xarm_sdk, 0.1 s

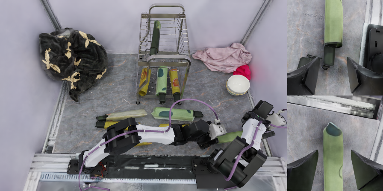R 152 -516 76, 9 -62 -78, -99 -16 2, 63. L 122 -298 76, 14 -86 -49, -99 -16 0, 51. Camera -158 12 962, 51 2 -86, 0 -100 -2
right.set_servo_cartesian([151.5, -516.1, 75.5, 178.7, -38.7, -80.0])
right.set_gripper_position(603)
left.set_servo_cartesian([122.1, -298.5, 75.9, 179.9, -60.9, -80.5])
left.set_gripper_position(495)

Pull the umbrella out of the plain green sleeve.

right.set_servo_cartesian([155.0, -518.1, 51.8, 179.0, -39.0, -80.3])
right.set_gripper_position(606)
left.set_servo_cartesian([124.6, -300.7, 59.8, 179.6, -60.7, -80.2])
left.set_gripper_position(499)
